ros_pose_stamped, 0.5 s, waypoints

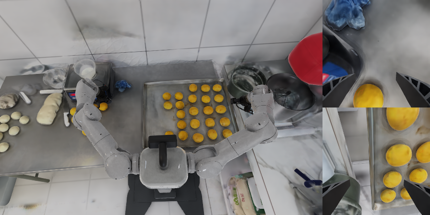R 451 -544 134, 34 14 -93, -1 99 15, 89. L 554 417 82, 23 -24 -94, -74 -67 -1, 81. Camera -164 -6 1200, 49 1 -87, -3 -100 -2
right_pose: {position: {x: 0.4515, y: -0.5439, z: 0.1339}, orientation: {x: 0.005, y: 0.982, z: 0.074, w: 0.171}}
right_gripper: {position: 0.0891}
left_pose: {position: {x: 0.5538, y: 0.4172, z: 0.0821}, orientation: {x: 0.902, y: -0.399, z: 0.154, w: 0.063}}
left_gripper: {position: 0.0811}

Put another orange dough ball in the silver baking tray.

right_pose: {position: {x: 0.4513, y: -0.5440, z: 0.1336}, orientation: {x: 0.005, y: 0.982, z: 0.074, w: 0.171}}
right_gripper: {position: 0.0894}
left_pose: {position: {x: 0.5236, y: 0.4730, z: 0.0669}, orientation: {x: 0.912, y: -0.386, z: 0.129, w: 0.051}}
left_gripper: {position: 0.0818}
